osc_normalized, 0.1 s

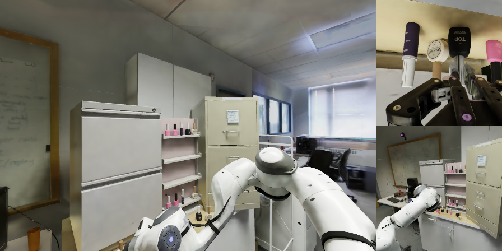R 676 290 66, 81 17 -56, -21 98 -1, 15. Camera 35 452 573, 77 -63 1, -63 -77 -1

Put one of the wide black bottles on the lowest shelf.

[-0.003, 0.001, 0.071, 0.001, 0.001, -0.012, 1.00]
